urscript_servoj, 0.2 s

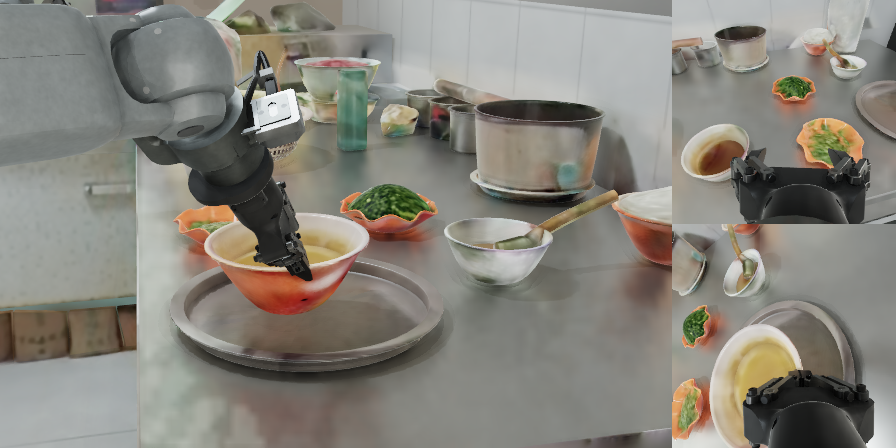R joints 114 -31 -162 115 113 -40 33, 444 -194 94, 44 47 -76, 0 -85 -53, 3. L joints 117 -68 -72 -135 -24 33 31, 295 337 168, 78 -21 -59, -26 -97 0, 89. Camera 287 -1006 413, 21 93 -30, 97 -22 1
servoj([1.9936, -0.5407, -2.8339, 2.0012, 1.9807, -0.7050, 0.5771]) # right
rq_move(248) # right
servoj([2.0467, -1.1889, -1.2500, -2.3620, -0.4271, 0.5752, 0.5342]) # left
rq_move(0) # left

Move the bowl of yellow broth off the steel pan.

servoj([1.9947, -0.5388, -2.8262, 2.0073, 1.9816, -0.7044, 0.5701]) # right
rq_move(255) # right
